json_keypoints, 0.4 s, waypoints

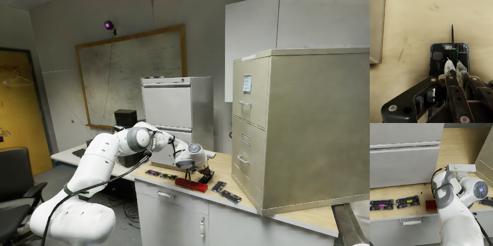R 832 -12 21, 59 10 -80, 6 -99 -8, 11. Camera -193 -564 669, 80 56 -23, 57 -82 -4
{"arm": {"points": [761.1, -23.8, 117.2, 830.9, 3.6, 22.3, 832.9, -26.8, 19.9]}}

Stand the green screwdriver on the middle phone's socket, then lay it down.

{"arm": {"points": [760.2, -21.5, 124.3, 831.0, 3.0, 30.0, 832.4, -16.8, 28.0]}}
